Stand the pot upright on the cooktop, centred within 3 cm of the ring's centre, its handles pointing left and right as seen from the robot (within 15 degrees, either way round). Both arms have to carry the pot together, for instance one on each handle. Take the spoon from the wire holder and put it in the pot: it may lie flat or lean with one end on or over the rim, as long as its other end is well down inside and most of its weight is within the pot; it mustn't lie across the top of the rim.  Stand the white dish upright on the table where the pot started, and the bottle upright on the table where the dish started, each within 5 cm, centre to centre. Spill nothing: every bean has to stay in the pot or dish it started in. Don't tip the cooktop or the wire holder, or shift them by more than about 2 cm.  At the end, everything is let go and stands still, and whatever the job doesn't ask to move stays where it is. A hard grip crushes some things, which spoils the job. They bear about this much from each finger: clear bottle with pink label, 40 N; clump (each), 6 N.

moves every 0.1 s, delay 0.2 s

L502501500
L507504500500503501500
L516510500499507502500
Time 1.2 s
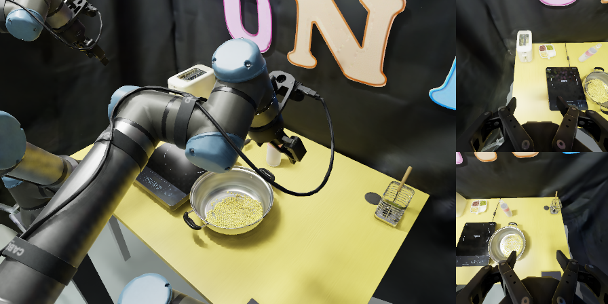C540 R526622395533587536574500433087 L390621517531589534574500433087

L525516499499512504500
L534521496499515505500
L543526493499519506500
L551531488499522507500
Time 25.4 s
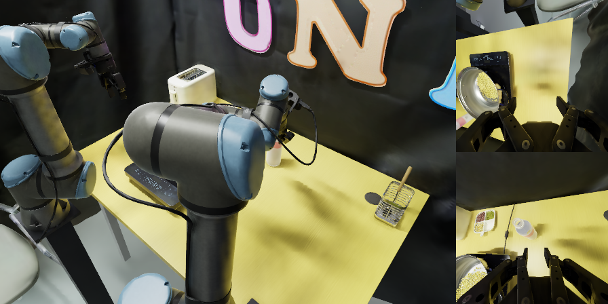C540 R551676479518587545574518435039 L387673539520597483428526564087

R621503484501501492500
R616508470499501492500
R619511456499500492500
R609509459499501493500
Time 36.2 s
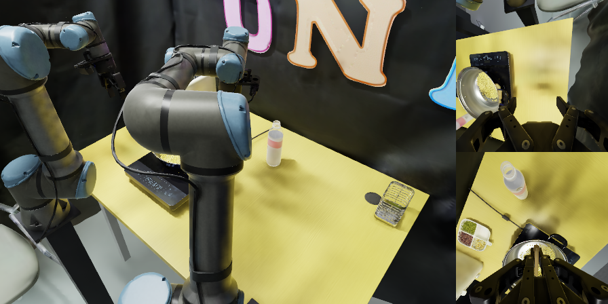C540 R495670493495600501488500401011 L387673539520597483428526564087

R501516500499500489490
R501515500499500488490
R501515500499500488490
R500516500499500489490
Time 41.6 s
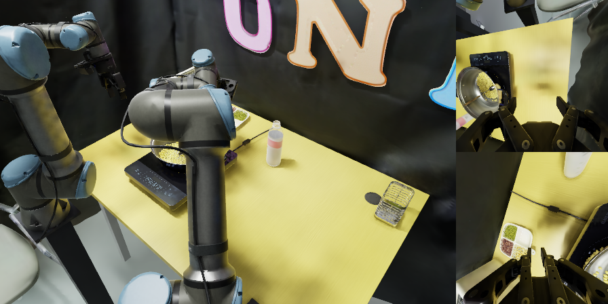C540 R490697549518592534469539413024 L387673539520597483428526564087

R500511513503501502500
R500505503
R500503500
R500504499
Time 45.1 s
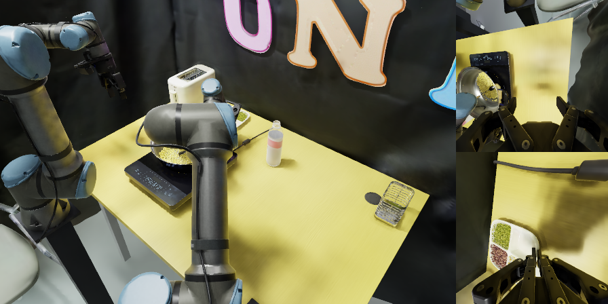C540 R493723559517590540466544417006 L387673539520597483428526564087

R500500500500500500494
R500499499
R500496499
R500494499
R500489500
R500486501
R500482502
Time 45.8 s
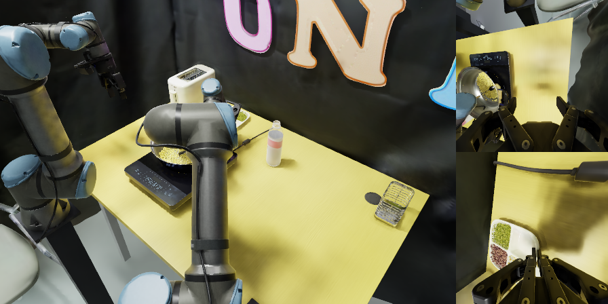C540 R493722558517590540466543416006 L387673539520597483428526564087

R500482502
R500483502
R500486501
R500489501
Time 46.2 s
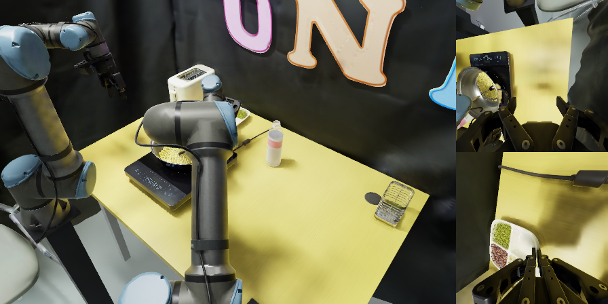C540 R493718558517590540466543416006 L387673539520597483428526564087

R500490501
R500493501
R500494501
R500495502
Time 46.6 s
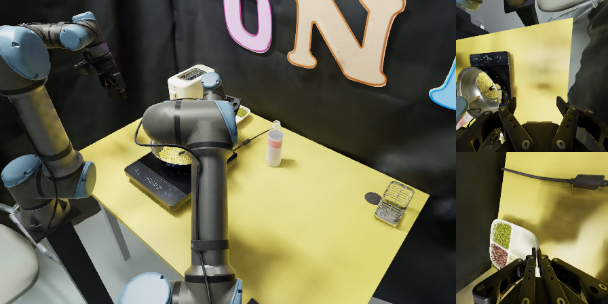C540 R493716558517590540466543416006 L387673539520597483428526564087

R500495502
R500496501
R500498500
hold
hold
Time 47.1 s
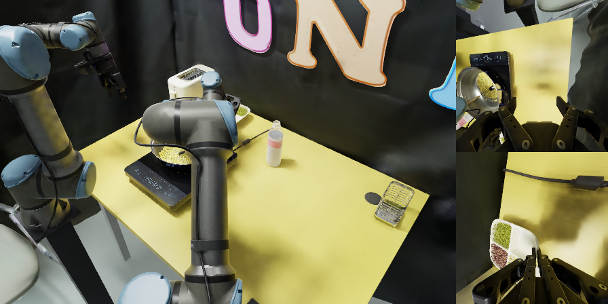C540 R493715558517590540466544417006 L387673539520597483428526564087

hold
R495477497500496500494
R484427486500487500494
R475382471500479500494
R475389468500480500494
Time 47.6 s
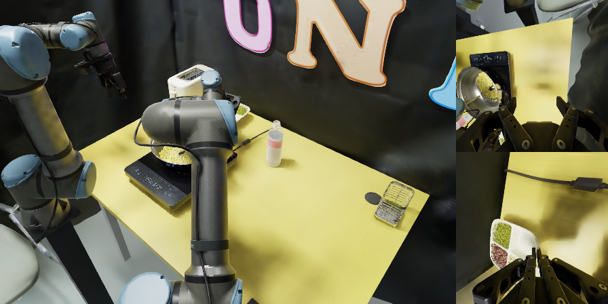C540 R490700556513590542474544414006 L387673539520597483428526564087

R486439480500489500494
R495485494500497500494
hold
R499502500
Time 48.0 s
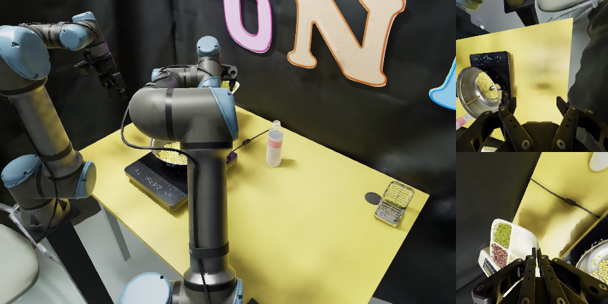C540 R485678549507590543485544411006 L387673539520597483428526564087

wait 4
R504499496
R514494485
R529486469
R544477451499500500494
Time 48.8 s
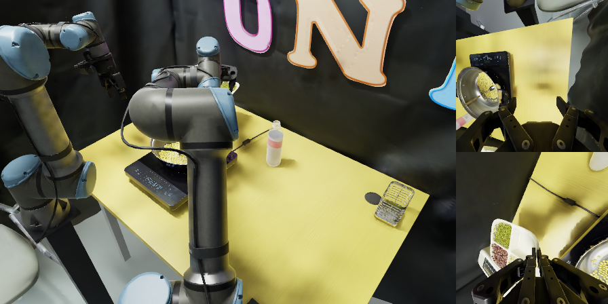C540 R486679548507590543485543411006 L387673539520597483428526564087

R554473434
R560471416
R562472401
R559475388
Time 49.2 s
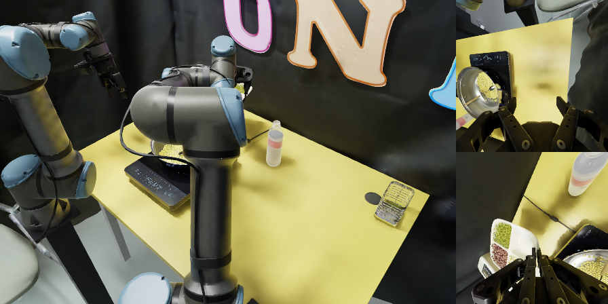C540 R503671526507591542485542410006 L387673539520597483428526564087

R552481378
R543488370500500500494
R533496368
R522504369
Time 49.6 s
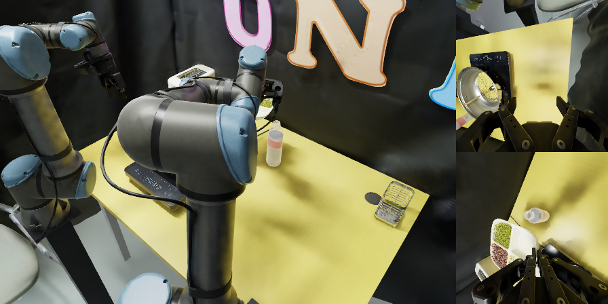C540 R522664483507591541485542410006 L387673539520597483428526564087

R512511375
R502516384
R496520398502500500494
R491522413
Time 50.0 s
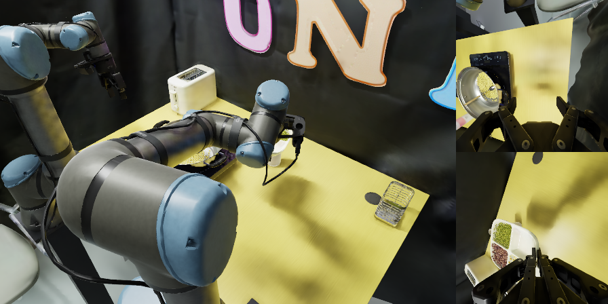C540 R527668437507591541485542410006 L387673539520597483428526564087

R490522430
R490518449
R493511469
R497504487
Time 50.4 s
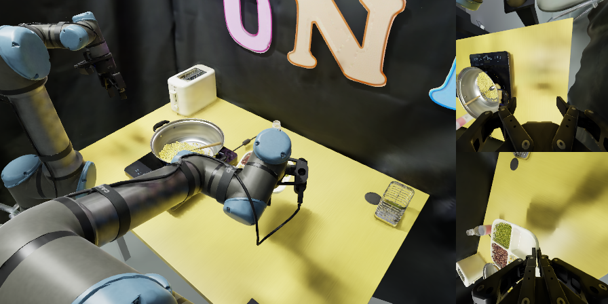C540 R523676410507590542485543411006 L387673539520597483428526564087

R499500497
hold
hold
hold
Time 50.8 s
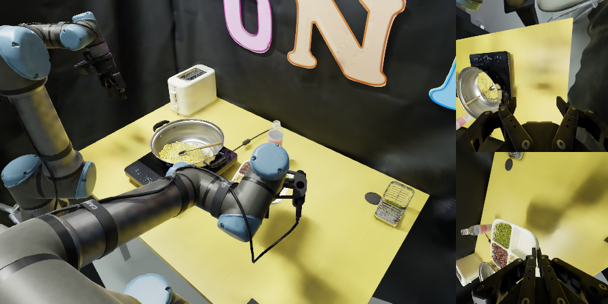C540 R522677407507590543486543411006 L387673539520597483428526564087

R500505504500498500494
R498519513500492500494
R495539524500485500494
R489557531499478500494
R484568532499475500494
R480572528500474500494
R479568520501476501494
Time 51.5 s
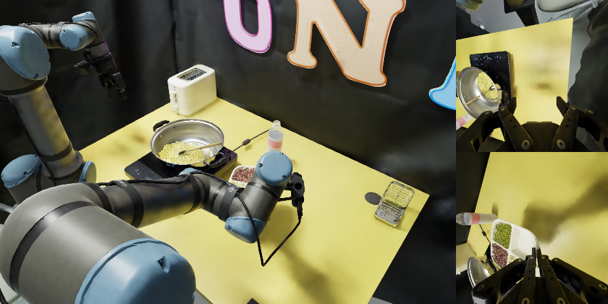C540 R519694417497590543507543410006 L387673539520597483428526564087

R480556513501480501494
R486536507500487501494
R492517503500494500494
R498504500
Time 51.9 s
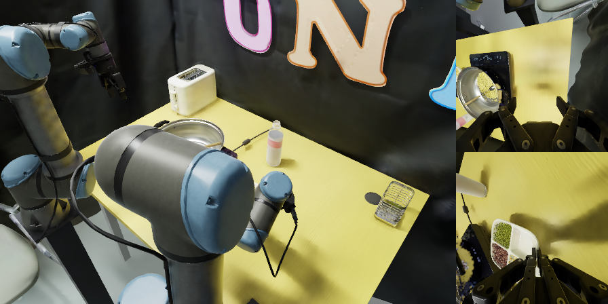C540 R512715422486590541529544415006 L387673539520597483428526564087

hold
hold
hold
R500502500
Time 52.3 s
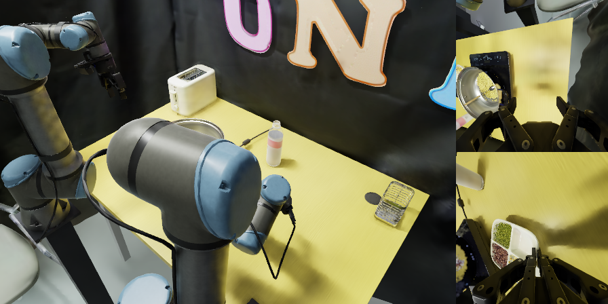C540 R512717423485590541530544415006 L387673539520597483428526564087

R500505500
R500510500
R500513500
R500513500
R500510500
R500507500
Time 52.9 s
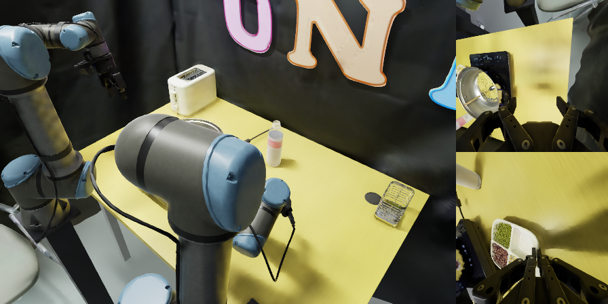C540 R512720423485590541530544415006 L387673539520597483428526564087

R500506500
R500504500
R500502500
R500501499500500500514
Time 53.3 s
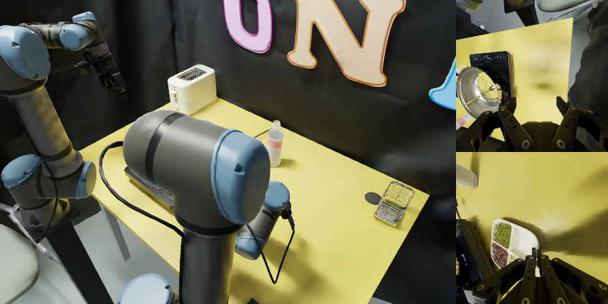C540 R512722423485590541530544415006 L387673539520597483428526564087

R500501499500500500509
R500501499500500500509
hold
R500498499
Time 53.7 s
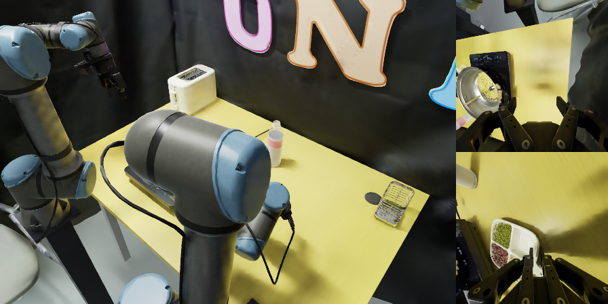C540 R512722423485590541530544415015 L387673539520597483428526564087

R501496498
R502490496
R502487495
R502483495
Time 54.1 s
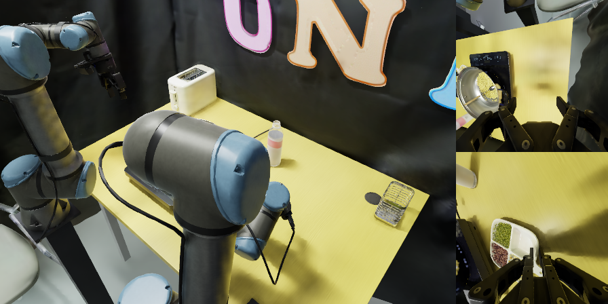C540 R512721421485590541530544415015 L387673539520597483428526564087

R502484496
R502483498
R501483499
R500482500500500500540
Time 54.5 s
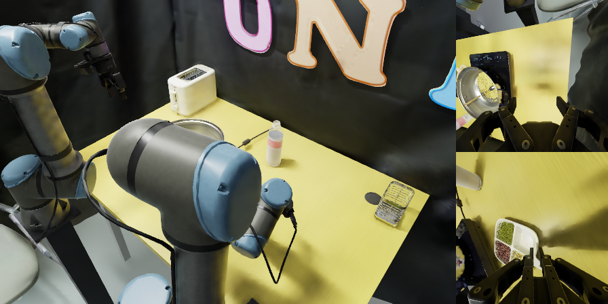C540 R512716420485590541530544415015 L387673539520597483428526564087

R500483500500500500540
R501486501500500500540
R501490501500500500540
R500494501500500500540
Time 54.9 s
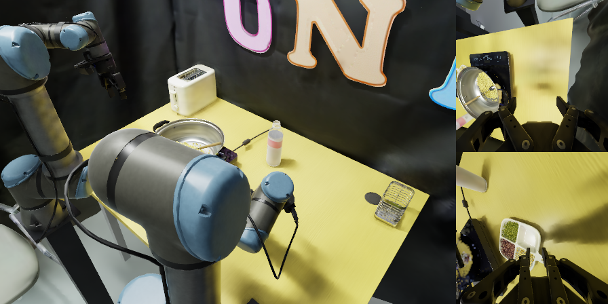C540 R512710420485590541530543415048 L387673539520597483428526564087

R500497500501500500533
R500499500501500500520
R500499500501500500508
hold
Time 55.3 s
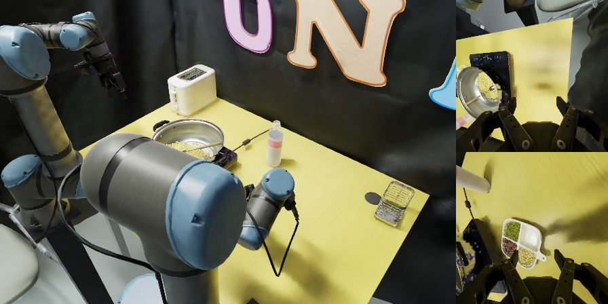C540 R513709420485590541530544415087 L387673539520597483428526564087

hold
R505499507500498497500
R517495527503493488500
R532488557506486476500
R542479585509481465500
R544469605510479459500
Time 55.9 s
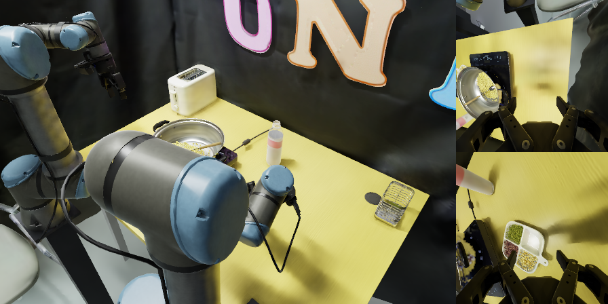C540 R518707428493590543542542419087 L387673539520597483428526564087

R537460614511479457500
R526455613511482458500
R514455601510485463500
R504462580509490471500
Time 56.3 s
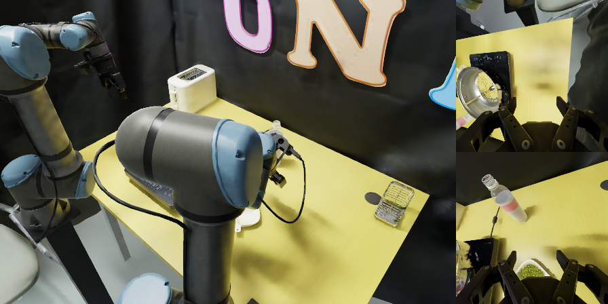C540 R532694467526579556577519439087 L387673539520597483428526564087

R500474551506494481500
R499489523503498491500
R500497505
hold
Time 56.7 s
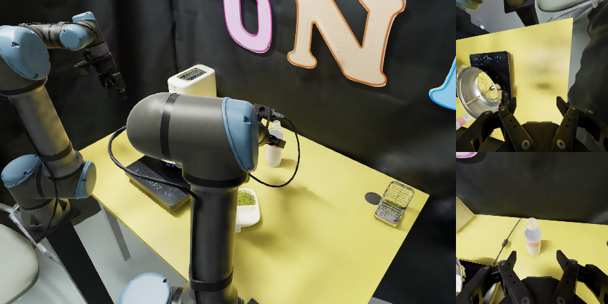C540 R534683488541564565585500447087 L387673539520597483428526564087

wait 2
R501501502
R501503503
R503506507
R505508509
R506509512
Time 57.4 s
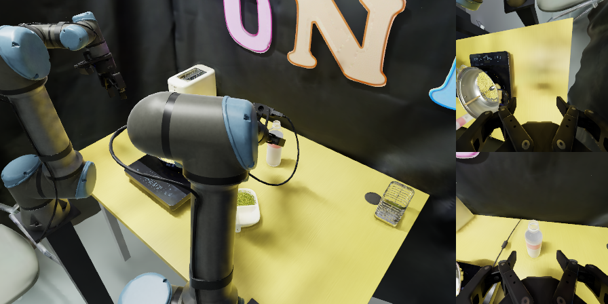C540 R534684489541564565585500447087 L387673539520597483428526564087

R506510511
R505510511
R506510511
R506510511
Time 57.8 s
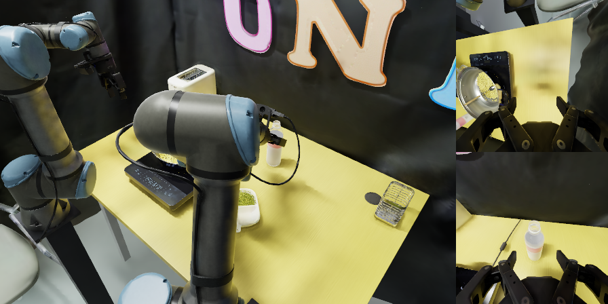C540 R536688493541564565585500447087 L387673539520597483428526564087

R506510511
R506510510
R506510511
R507510510
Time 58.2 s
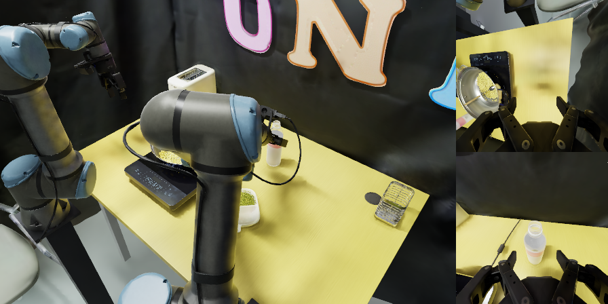C540 R538691497541564565585500447087 L387673539520597483428526564087

R507511511
R507510510
R506511511
R506510510
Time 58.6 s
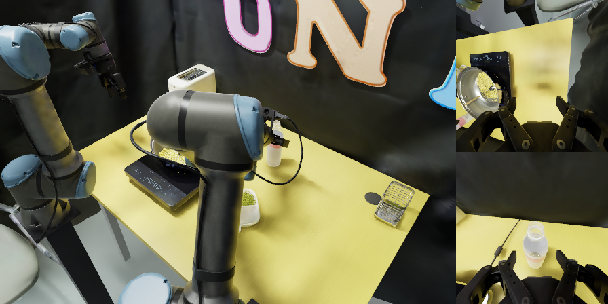C540 R541695501541564565585500447087 L387673539520597483428526564087

R506510510
R506508507500500500482
R504506506500500500482
R502503503500500500460
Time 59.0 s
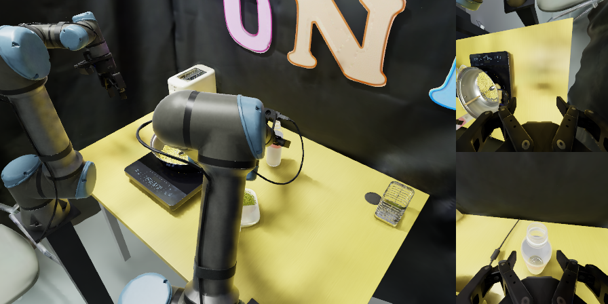C540 R542698504541564565585500447086 L387673539520597483428526564087

R501502502500500500460
R501501500500500500460
R501501500500500500460
R501501500500500500460
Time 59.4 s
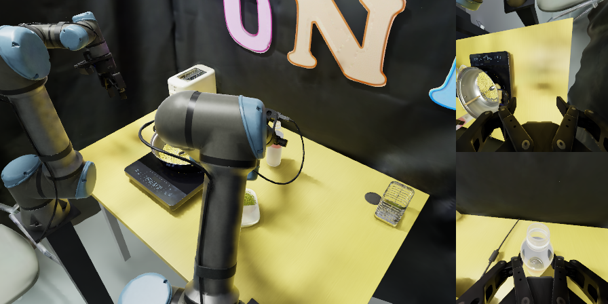C540 R543698505541564565585500447055 L387673539520597483428526564087

R500501500500500500460
R500499500
R500496500
R500491500
R500486500
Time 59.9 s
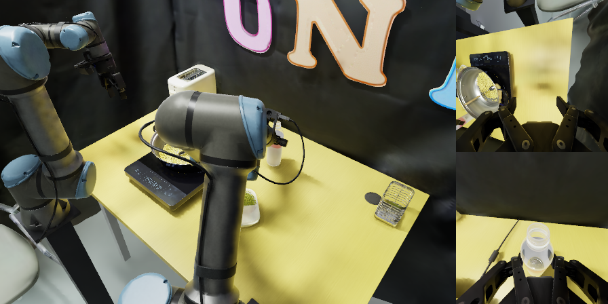C540 R543698505541564565585500447055 L387673539520597483428526564087

R500482500
R500482500
R500481500
R500482501
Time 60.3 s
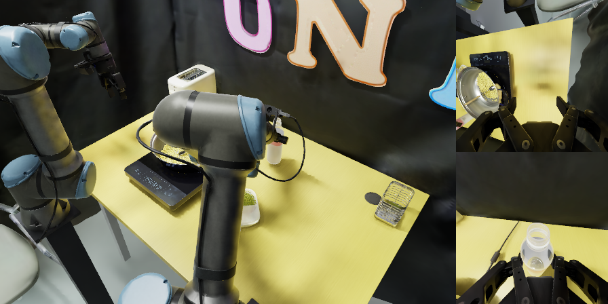C540 R543694504541565565585500447055 L387673539520597483428526564087

R500481501
R500482501
R500481500
R500482500
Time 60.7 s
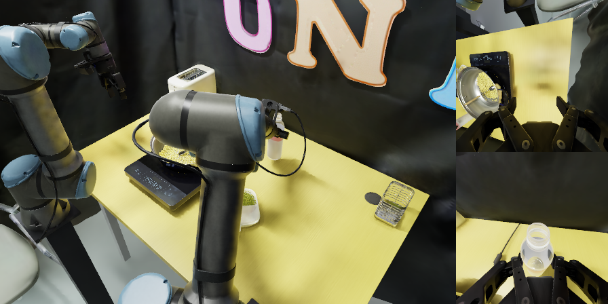C540 R543688504541565565585500447055 L387673539520597483428526564087

R500482500
R500482501
R500485501
R500488501
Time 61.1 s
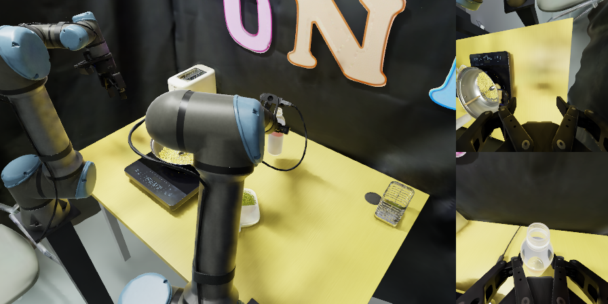C540 R543682504541564565585500447055 L387673539520597483428526564087

R500493500
R500495500
R500497500
R500497500
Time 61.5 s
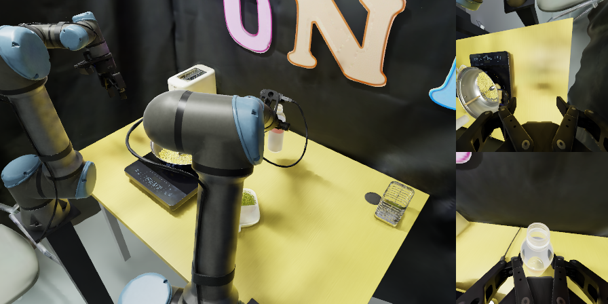C540 R543681505541564565585500447055 L387673539520597483428526564087

hold
hold
hold
hold
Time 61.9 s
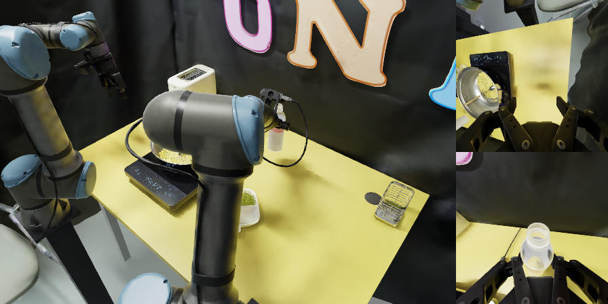C540 R543680505541564565585500447055 L387673539520597483428526564087

R499500506
R494501523
R486504548499501501490
R475508571499502501490
R465510586499503501490
R454512595499503500490
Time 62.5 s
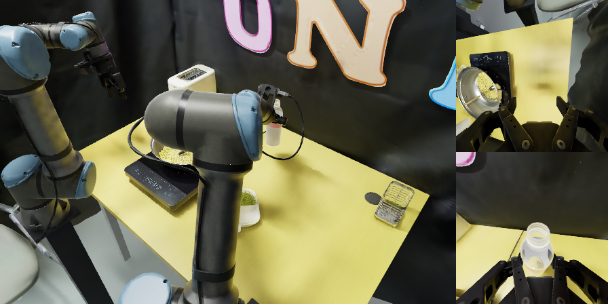C540 R539680519541565564584500446055 L387673539520597483428526564087

R444514597499504500490
R437517593499503500490
R433518584500503500490
R434518572500502500490
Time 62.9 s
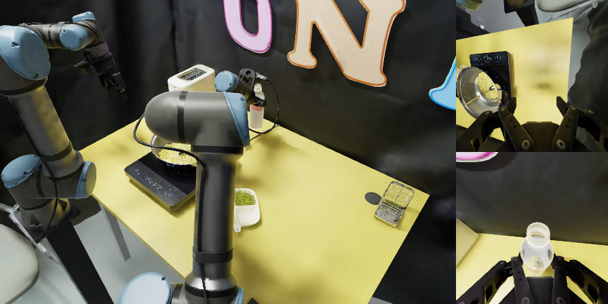C540 R522684553544565562582500442055 L387673539520597483428526564087

R439517557500503499490
R450515541
R468511524
R485507511
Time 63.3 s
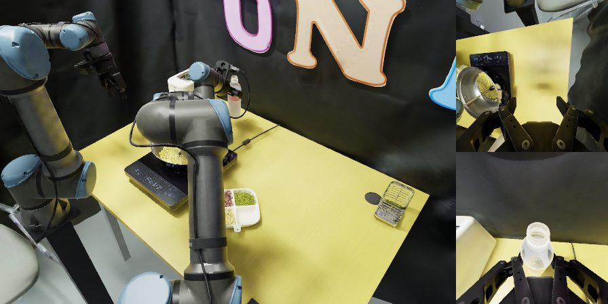C540 R500688576546565561580500440055 L387673539520597483428526564087

R496504503
R499503500
R499503500
R499503500
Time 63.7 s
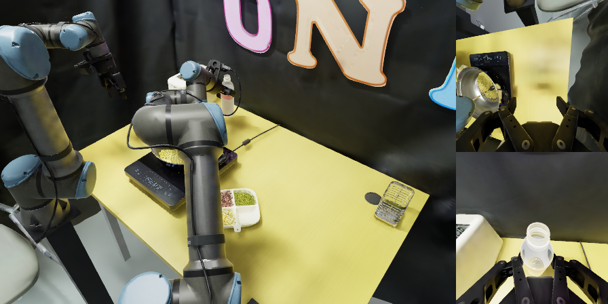C540 R497689579546565561580500440055 L387673539520597483428526564087

R499502500
hold
hold
hold
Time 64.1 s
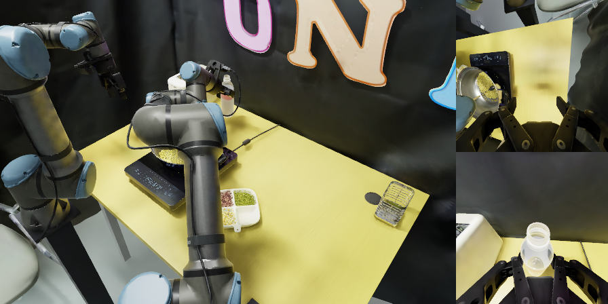C540 R497690579546565561580500440055 L387673539520597483428526564087

R500503500
R500505500
R500509500
R500511500
R500514500
R500514500
R500513500
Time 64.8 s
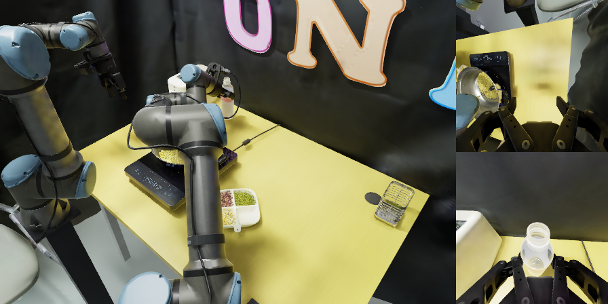C540 R497694579546565561580500440055 L387673539520597483428526564087

R500512500
R500509500
R500507500
R500503500
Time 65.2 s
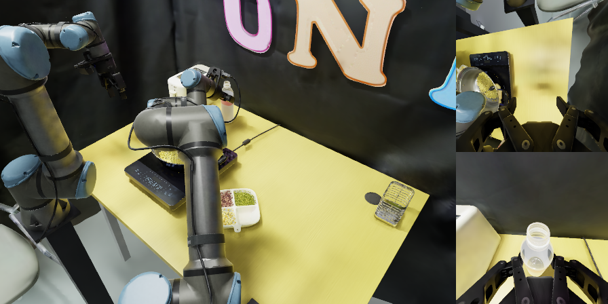C540 R497698579546565561580500440055 L387673539520597483428526564087

hold
R500501500500500500516
R500501500500500500516
R500501500500500500516
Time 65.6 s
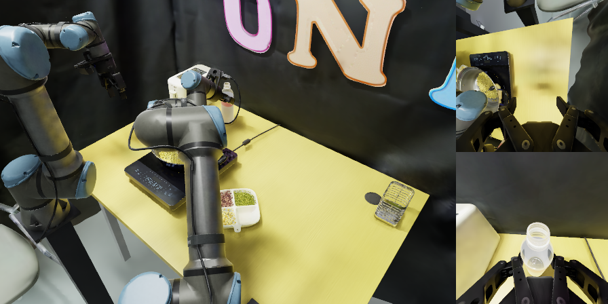C540 R497699579546565561580500440055 L387673539520597483428526564087

R500500500500500500511
R499498498501500500516
R498496497501500500516
R496492494500500500515
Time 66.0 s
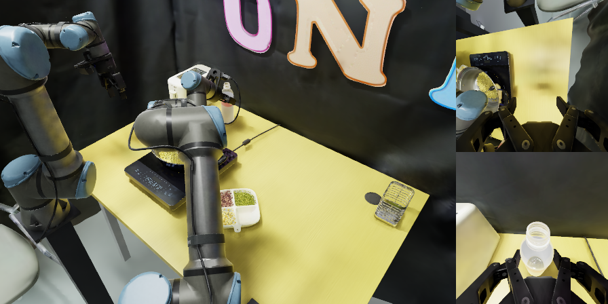C540 R497699579546565561580500440072 L387673539520597483428526564087

R494486493
R493485490
R493485490
R493485490
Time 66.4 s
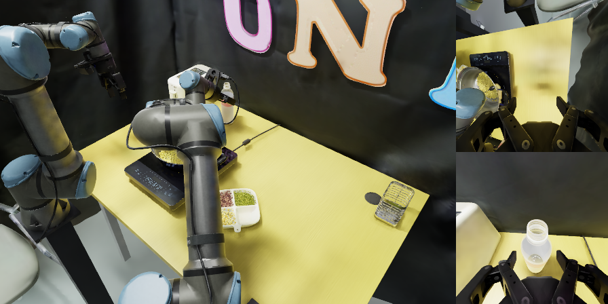C540 R495697576546565560580499440087 L387673539520597483428526564087

R493485491
R493485491
R494484492
R494483492
